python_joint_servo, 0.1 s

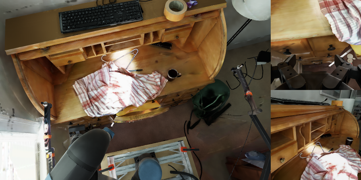R joints -139 -53 136 -203 -112 41, 357 361 174, 60 2 -80, -9 -99 -9, 84. Camera 153 36 1260, 32 -9 -94, -26 -96 0
arm.servo_j([-2.434, -0.924, 2.370, -3.543, -1.954, 0.720])
arm.gripper.move(0.084)

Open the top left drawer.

arm.servo_j([-2.398, -0.879, 2.327, -3.525, -1.966, 0.757])
arm.gripper.move(0.085)
